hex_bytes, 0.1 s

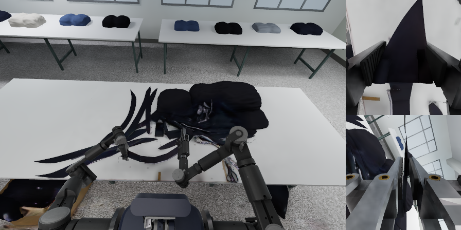R 96 822 608, 5 5 100, 41 -91 3, 8. L -310 1103 561, 1 100 0, -8 0 100, 48. Camera 1211, 2 74 67, 100 -3 0

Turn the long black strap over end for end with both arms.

7D67C97FF8067FE838F8E8127FA81180382D8006B7
